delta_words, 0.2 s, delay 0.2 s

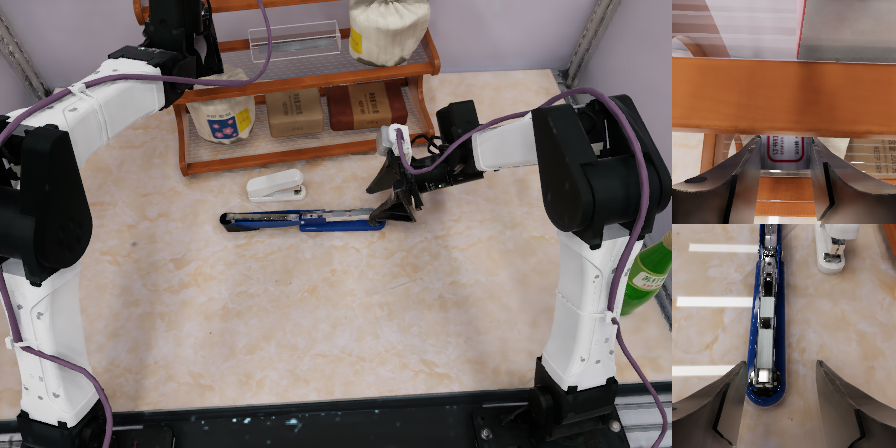R 63 697 517, -93 37 -2, -3 -4 100, 54. L -235 536 701, -17 40 90, 98 -2 20, 38. Camera 745, 0 83 56, 100 0 0

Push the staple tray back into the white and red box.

R left 4 down 24 near 11 tipnear 3 tipright 1 L left 2 down 29 tipnear 1 cw 1 tipleft 1 close 2
